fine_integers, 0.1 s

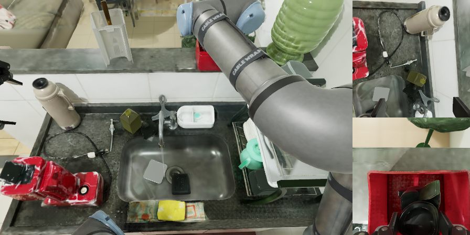R 755 -201 371, 19 0 -98, 2 -100 0, 56. L 367 323 536, 46 -1 -89, 88 -11 45, 87. Camera 83 -30 901, 55 -2 -84, -3 -100 1
75539,-20073,37114,31245,246,3031,5551,36715,32264,53642,20696,18540,4931,8680

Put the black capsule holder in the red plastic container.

75539,-19973,36515,31352,244,2030,1518,36717,32280,53632,20696,18540,4924,8717
